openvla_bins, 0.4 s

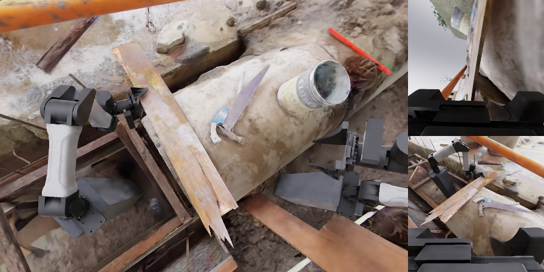R 325 52 527, -77 -12 62, 36 -90 26, 73. L -273 -201 855, 90 -31 32, -11 54 83, 58. Camera 884, 13 -24 -96

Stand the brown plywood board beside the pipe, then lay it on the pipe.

128 128 128 128 128 128 250 113 135 123 127 128 129 215
